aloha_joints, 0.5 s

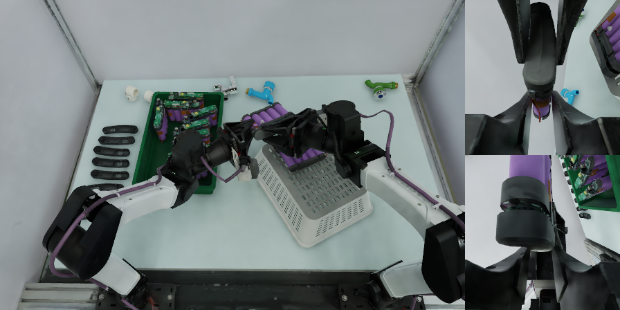R joints 23 80 55 3 -30 93, 331 -37 265, 55 77 -32, -37 -12 -92, 26. L joints -34 89 44 43 28 68, 361 5 247, 48 -88 -1, -34 -17 -92, 21. Camera -177 4 963, 54 6 -84, 2 -100 -6
[-0.593, 1.549, 0.768, 0.758, 0.483, 1.185, 0.25, 0.400, 1.396, 0.959, 0.057, -0.519, 1.622, 0.29]

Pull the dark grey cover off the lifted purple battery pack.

[-0.552, 1.615, 0.809, 0.740, 0.446, 1.208, 0.00, 0.394, 1.166, 0.879, -0.105, -0.521, 1.622, 0.00]
